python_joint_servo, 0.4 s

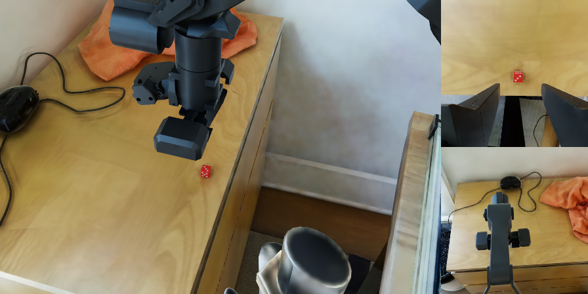R joints 9 127 110 -70 1 -1, 438 68 86, 5 0 -100, 17 -99 1, 42. Camera 236 430 503, 29 -62 -73, -91 -42 0
arm.servo_j([0.159, 2.220, 1.927, -1.224, 0.010, -0.014])
arm.gripper.move(0.042)

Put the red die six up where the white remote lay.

arm.servo_j([0.158, 2.401, 2.118, -1.400, 0.008, -0.019])
arm.gripper.move(0.043)
